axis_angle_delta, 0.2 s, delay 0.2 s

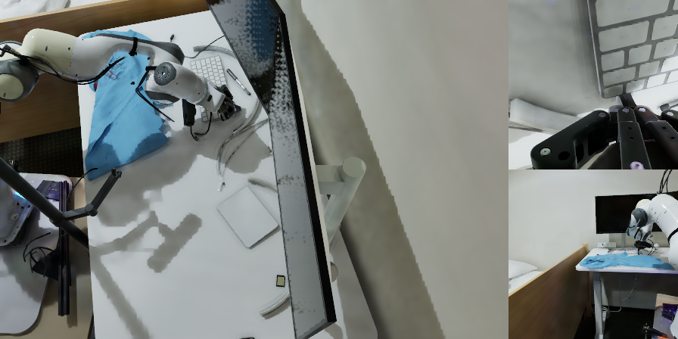R 788 319 15, 53 27 -80, -17 96 21, 0. Camera 897 -507 1156, -3 46 -89, 100 5 -1

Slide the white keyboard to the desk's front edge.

position: -3.1 -0.8 1.1; rotation: 0.03 1.00 -0.02 1.9; gripper: 0.0
